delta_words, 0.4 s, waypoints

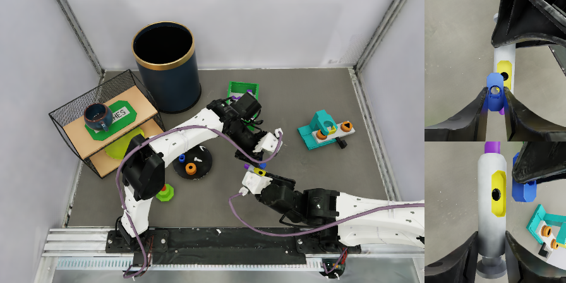R 167 839 317, -32 61 73, 40 -61 68, 32. L 122 799 368, 66 64 -40, -51 -1 -86, 20. Camera 965, -3 87 48, 100 3 0

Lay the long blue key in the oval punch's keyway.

R right 0 tipaway 0 close 32 L right 7 down 4 near 17 tipnear 3 cw 3 tipright 3 close 20
